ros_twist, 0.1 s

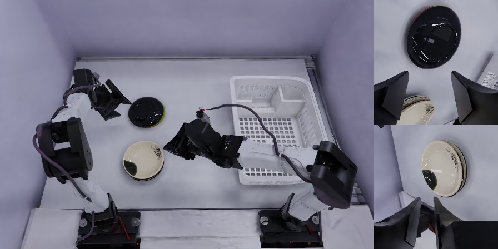R 213 100 166, 51 62 -59, -8 -65 -76, 21. L 412 292 109, 52 -34 -78, 41 -70 58, 62. Camera -161 48 968, 50 -1 -87, -1 -100 0

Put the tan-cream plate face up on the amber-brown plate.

right_twist: {linear: {x: 0.000, y: 0.000, z: 0.000}, angular: {x: 0.00, y: 0.00, z: 0.00}}
right_gripper: {position: 0.022}
left_twist: {linear: {x: 0.000, y: 0.000, z: 0.000}, angular: {x: 0.00, y: 0.00, z: 0.00}}
left_gripper: {position: 0.062}
